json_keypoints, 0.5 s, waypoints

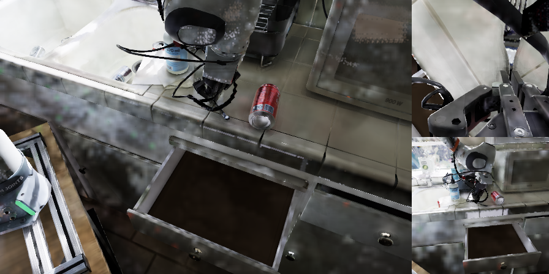R 537 -80 20, 0 26 -96, 100 -1 0, 10. Camera 189 -609 585, 35 56 -75, 85 -53 0
{"arm": {"points": [537.1, -111.8, 135.9, 522.6, -80.0, 20.2, 552.2, -80.3, 20.2]}}

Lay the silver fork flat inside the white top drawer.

{"arm": {"points": [540.4, -113.3, 139.7, 531.0, -81.8, 23.8, 551.1, -82.0, 23.9]}}
